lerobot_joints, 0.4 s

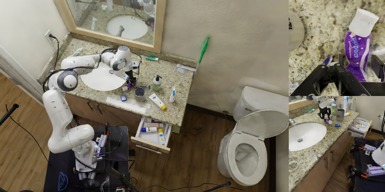R joints 20 47 -56 -104 30 117 -8, 322 499 24, 6 -27 -96, -75 63 -22, 51. Camera 406 -275 1332, 2 45 -89, 100 -4 0
{"j1.pos": 19.5, "j2.pos": 47.0, "j3.pos": -56.3, "j4.pos": -103.6, "j5.pos": 29.8, "j6.pos": 117.5, "j7.pos": -8.4, "grip.pos": 58}

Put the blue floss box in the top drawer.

{"j1.pos": 23.3, "j2.pos": 43.0, "j3.pos": -61.3, "j4.pos": -104.0, "j5.pos": 27.5, "j6.pos": 113.5, "j7.pos": -4.5, "grip.pos": 58}
